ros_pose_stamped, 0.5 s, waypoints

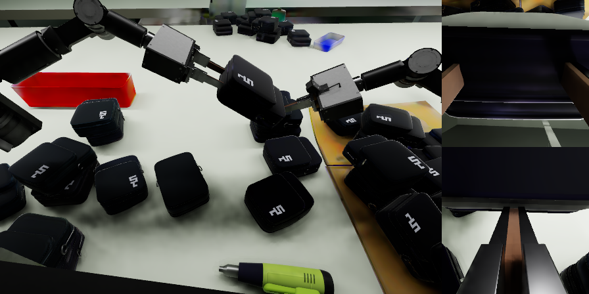R 615 -114 262, 2 87 -50, 100 2 6, 0. L 602 64 353, 5 -89 -46, 100 6 0, 61. Base. Head 6 47. Camera 132 8 612, 68 8 -73, 11 -99 0
right_pose: {position: {x: 0.6153, y: -0.1138, z: 0.2621}, orientation: {x: -0.595, y: -0.628, z: -0.371, w: 0.339}}
right_gripper: {position: 0.0000}
left_pose: {position: {x: 0.6016, y: 0.0643, z: 0.3531}, orientation: {x: 0.586, y: 0.622, z: -0.357, w: 0.378}}
left_gripper: {position: 0.0612}
base: {forward: 0.0000, left: 0.0000, turn_left: 0.000}
head: {pan: 0.105, tilt: 0.820}

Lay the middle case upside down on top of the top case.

right_pose: {position: {x: 0.6138, y: -0.1117, z: 0.2646}, orientation: {x: -0.594, y: -0.628, z: -0.371, w: 0.340}}
left_pose: {position: {x: 0.6019, y: 0.0619, z: 0.3512}, orientation: {x: 0.586, y: 0.622, z: -0.355, w: 0.378}}
left_gripper: {position: 0.0609}
base: {forward: 0.0000, left: 0.0000, turn_left: 0.015}
head: {pan: 0.102, tilt: 0.817}
